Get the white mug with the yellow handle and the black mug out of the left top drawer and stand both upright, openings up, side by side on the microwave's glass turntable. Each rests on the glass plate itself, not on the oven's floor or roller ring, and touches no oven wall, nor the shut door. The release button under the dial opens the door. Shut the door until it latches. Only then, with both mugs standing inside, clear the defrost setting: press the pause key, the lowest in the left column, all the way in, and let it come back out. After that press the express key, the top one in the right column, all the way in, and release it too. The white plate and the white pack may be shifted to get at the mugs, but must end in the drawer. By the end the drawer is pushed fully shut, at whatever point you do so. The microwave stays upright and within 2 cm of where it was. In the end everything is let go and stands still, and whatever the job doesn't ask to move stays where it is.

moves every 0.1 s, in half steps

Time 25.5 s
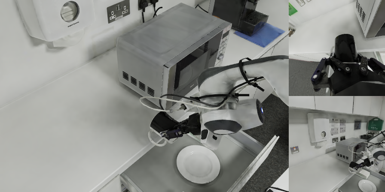C544 R518692402431566530563533571080e619578331

R328504543503504490490
R348532542508506485490
R372552541511508480490
R410558533511510478490
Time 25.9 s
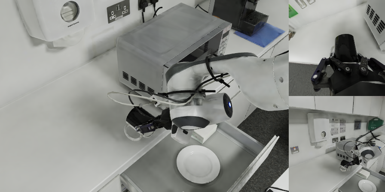C544 R499691405432567531563531571080e605581335

R440550529513508478490
R465534523512506482490
R482520515510504486490
R493512509506502489490
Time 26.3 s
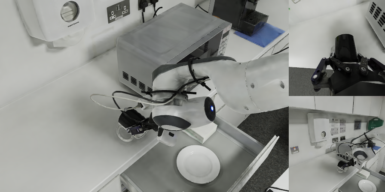C544 R492696408437569536567525570080e594586337

R499508504505502491490
R500508502505502491490
R502508500503500492490
R500510498503500493490
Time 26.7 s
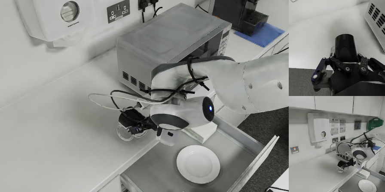C544 R492696409439570537568522570080e592587337

R498508498
R498506498
hold
hold
